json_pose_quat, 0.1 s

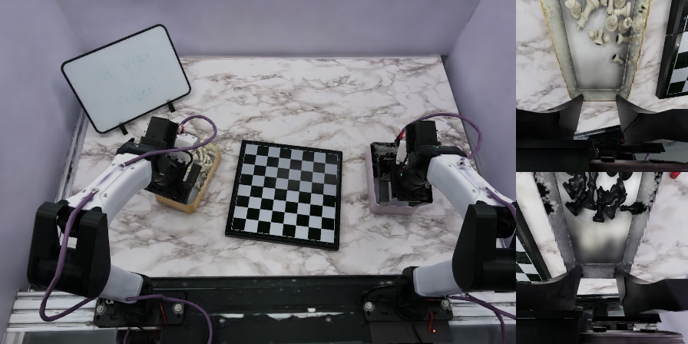R 243 -315 47, 24 -2 -97, -5 -100 1, 70. L 265 244 59, 30 -11 -95, -37 -93 -1, 69. Camera -169 45 953, 48 -1 -88, -2 -100 1
{"right": {"position": [0.243, -0.315, 0.047], "rotation": [0.006, 0.992, -0.023, 0.122], "gripper": 0.070}, "left": {"position": [0.265, 0.244, 0.059], "rotation": [0.027, 0.969, -0.189, 0.158], "gripper": 0.069}}

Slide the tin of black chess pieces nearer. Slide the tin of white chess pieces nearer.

{"right": {"position": [0.243, -0.316, 0.047]}, "left": {"position": [0.245, 0.247, 0.044], "rotation": [0.025, 0.976, -0.184, 0.115], "gripper": 0.070}}
